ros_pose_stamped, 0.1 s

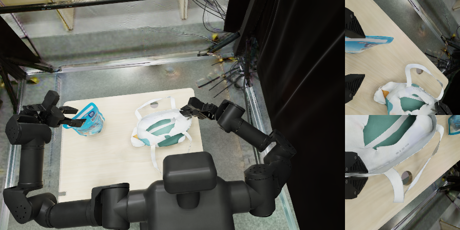R 488 -51 82, 33 59 -73, 90 -43 6, 6. L 432 448 287, 28 -45 -85, -79 -61 7, 64. Camera -19 38 1340, 36 -2 -93, -10 -99 -2
right_pose: {position: {x: 0.4877, y: -0.0506, z: 0.0816}, orientation: {x: -0.780, y: -0.508, z: -0.324, w: 0.170}}
right_gripper: {position: 0.0063}
left_pose: {position: {x: 0.4319, y: 0.4484, z: 0.2869}, orientation: {x: 0.868, y: -0.413, z: 0.231, w: 0.148}}
left_gripper: {position: 0.0640}

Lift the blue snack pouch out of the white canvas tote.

right_pose: {position: {x: 0.4922, y: -0.0611, z: 0.0830}, orientation: {x: -0.769, y: -0.521, z: -0.327, w: 0.175}}
right_gripper: {position: 0.0000}
left_pose: {position: {x: 0.4213, y: 0.4411, z: 0.2930}, orientation: {x: 0.868, y: -0.414, z: 0.231, w: 0.149}}
left_gripper: {position: 0.0645}
